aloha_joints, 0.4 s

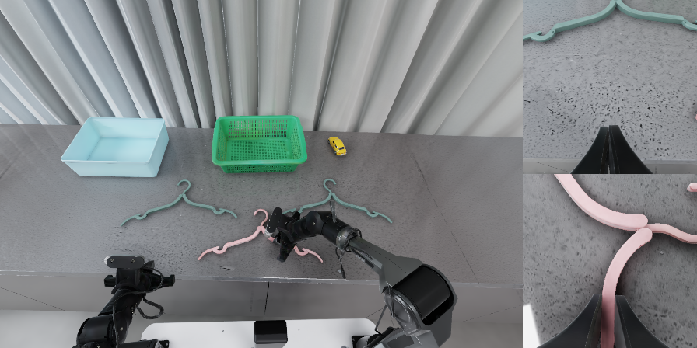R joints 29 98 -60 29 39 -58, 300 -57 16, 19 43 -89, 93 -37 2, 9. L joints 2 31 -21 -7 35 8, 195 297 95, 78 -1 -62, 0 -100 0, 0. Camera -47 16 788, 63 -3 -78, -2 -100 2
[0.042, 0.547, -0.368, -0.123, 0.603, 0.144, 0.00, 0.512, 1.715, -1.046, 0.499, 0.676, -1.015, 0.09]

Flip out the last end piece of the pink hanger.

[0.030, 0.567, -0.386, -0.092, 0.537, 0.113, 0.00, 0.522, 1.714, -1.049, 0.497, 0.695, -1.044, 0.00]
